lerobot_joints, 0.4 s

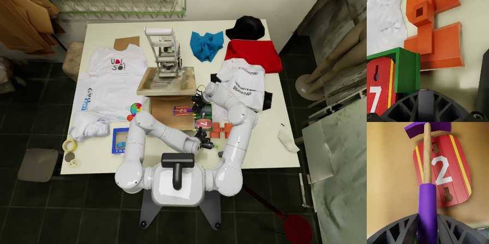R joints 11 -71 -59 -63 87 6 55, 470 -80 153, -16 50 -85, 96 -11 -24, 19. L joints 13 -87 34 -106 -75 40 48, 316 -162 94, 52 -43 -74, -82 -1 -57, 10. Camera -15 -31 1343, 32 2 -95, 2 -100 -1
{"right_j1.pos": 11.3, "right_j2.pos": -70.8, "right_j3.pos": -58.5, "right_j4.pos": -63.3, "right_j5.pos": 86.7, "right_j6.pos": 6.4, "right_j7.pos": 54.7, "right_grip.pos": 21, "left_j1.pos": 13.4, "left_j2.pos": -87.3, "left_j3.pos": 33.9, "left_j4.pos": -105.5, "left_j5.pos": -75.0, "left_j6.pos": 40.2, "left_j7.pos": 48.0, "left_grip.pos": 11}

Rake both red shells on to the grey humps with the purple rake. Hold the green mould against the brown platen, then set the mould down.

{"right_j1.pos": 11.3, "right_j2.pos": -71.0, "right_j3.pos": -58.2, "right_j4.pos": -63.3, "right_j5.pos": 86.9, "right_j6.pos": 6.5, "right_j7.pos": 54.6, "right_grip.pos": 0, "left_j1.pos": 13.6, "left_j2.pos": -87.3, "left_j3.pos": 33.9, "left_j4.pos": -105.4, "left_j5.pos": -75.3, "left_j6.pos": 40.4, "left_j7.pos": 47.8, "left_grip.pos": 0}
